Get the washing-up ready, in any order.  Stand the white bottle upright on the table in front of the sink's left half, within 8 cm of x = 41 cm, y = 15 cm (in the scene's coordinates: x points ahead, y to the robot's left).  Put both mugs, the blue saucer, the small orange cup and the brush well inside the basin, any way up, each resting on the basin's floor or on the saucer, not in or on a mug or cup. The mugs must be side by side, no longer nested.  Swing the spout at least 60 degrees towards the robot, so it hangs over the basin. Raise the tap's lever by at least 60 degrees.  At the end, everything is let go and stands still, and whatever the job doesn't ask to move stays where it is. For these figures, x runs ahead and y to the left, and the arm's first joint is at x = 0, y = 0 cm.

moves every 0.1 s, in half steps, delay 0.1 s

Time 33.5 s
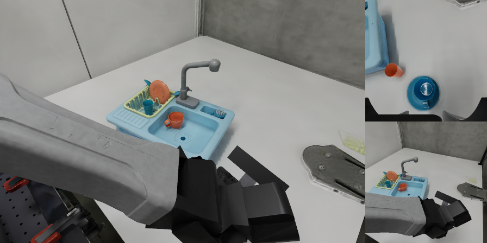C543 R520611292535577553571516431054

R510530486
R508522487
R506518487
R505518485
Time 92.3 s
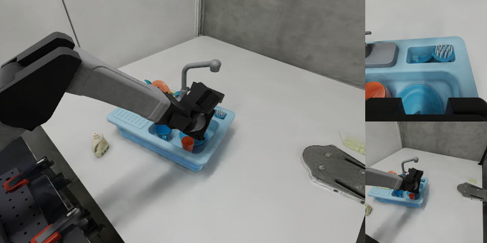C543 R514623366531565570586512451017

R497482520506492498500
R499476520505492496500
R501468521507492495500
R502464523507492495500
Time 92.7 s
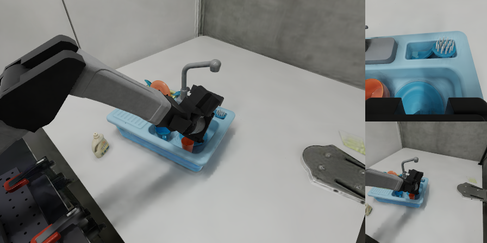C543 R514625366530566569586513451017

R502464523507492495500
R502464523507492495500
R500468519507494495500
R498476513505494496500
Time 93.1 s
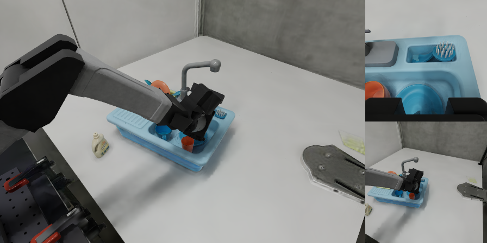C543 R514624367530565570587512452017

R501480508
R502480506
R504482505
R504482505
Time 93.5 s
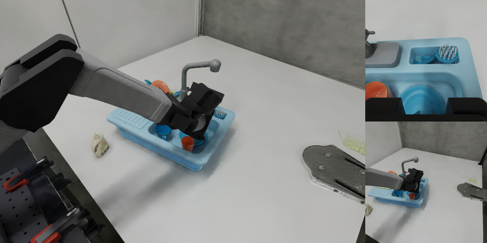C543 R514623368528564572588513454017

R503482503
R503484503
R503484503
R503484503
R503484503
R503486503
R503488503
R501494502
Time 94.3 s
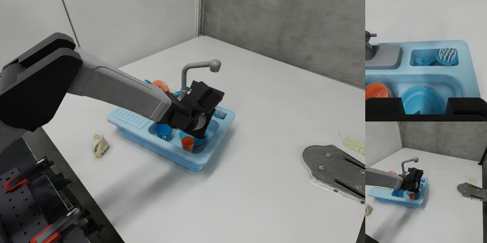C543 R514622368528563572588513454017

hold
hold
hold
R505480502501502497511
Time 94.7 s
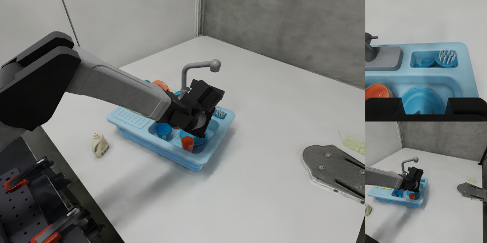C543 R514621368529563572588512454017

R510458505504502492511
R522440509511504483513
R530430513518508474507
R533446516522512473512
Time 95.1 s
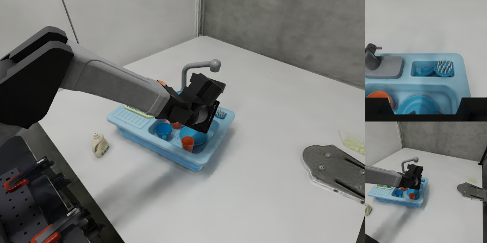C543 R518613370534556575589507455035

R526478514523516481506
R530522523521516493500
R533550533517516500500
R528570530513512506500
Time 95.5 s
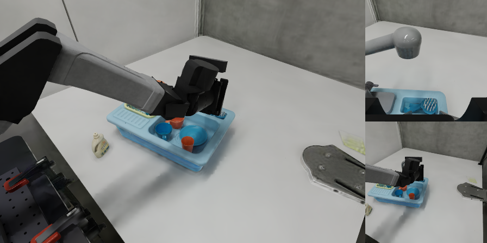C543 R526598375547535581587495452044

R532594531510512509500
R531604527510512511500
R534600524510512509500
R526594520508510510500
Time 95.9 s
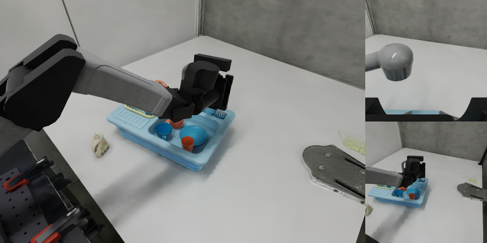C543 R533597384552522583585495448044

R517596511502508512500
R508598504499508515500
R502602499497506516500
R499600496495506517500
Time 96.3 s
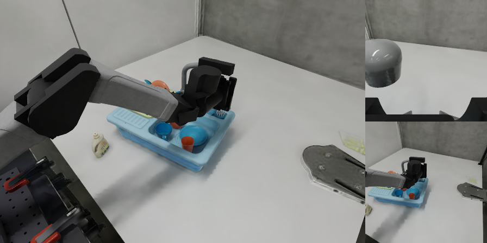C543 R537599387554518582584496446044

R495602493495504517500
R493602492493504517500
R490604491493504517500
R490608489493504517500
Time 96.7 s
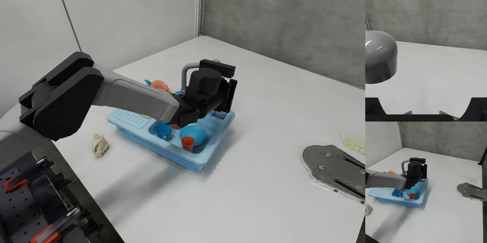C543 R537601387554518582584496445044

R490606489493504517500
R490602491493504517500
R490598491493504515500
R490594491495504515500
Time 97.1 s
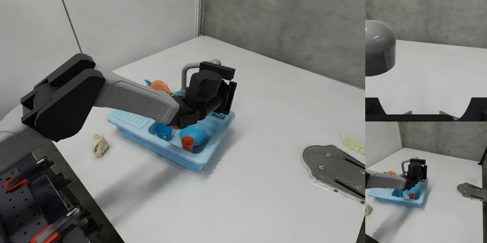C543 R537603387554519582584497445044

R490592491495504515500
R490592491495504515500
R490586491495502515500
R493562492495502510500
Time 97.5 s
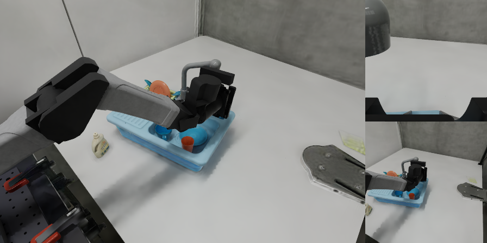C543 R537609386554522581583499445044

R497530497
hold
R502492499
R502492499
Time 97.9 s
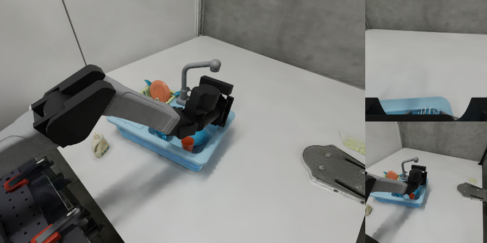C543 R536616386554525580583501444044

R502492499
R502492499
R503492501
R502492499
R502492499
R502494499
R501494502
R501494502
R502494499
R502494499
R501494502
R501494502
R500494500
R500494500
R501494502500500500475
R500494500500500500475
R501496497500500500487
R499502498500498500493
